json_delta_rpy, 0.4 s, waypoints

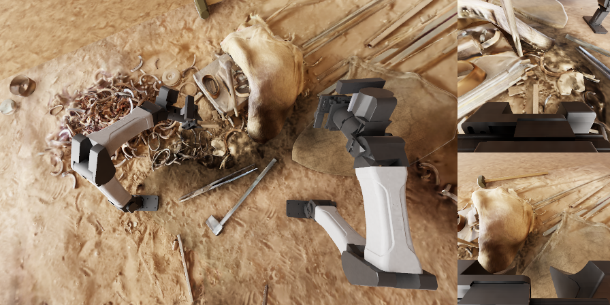R 329 -382 209, 73 1 -69, 2 -100 1, 74. L 370 101 14, -2 -75 -67, -100 0 4, 32. Camera 119 -126 794, 15 11 -98, 2 -99 -11

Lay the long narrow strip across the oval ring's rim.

{"right": {"position": {"x": 0.0, "y": 0.0, "z": -0.2}, "rotation": {"roll": 0.0, "pitch": 0.1, "yaw": 0.0}}, "left": {"position": {"x": -2.8, "y": 0.2, "z": -17.1}, "rotation": {"roll": -0.7, "pitch": -0.5, "yaw": -1.0}, "grip": 0.45}}
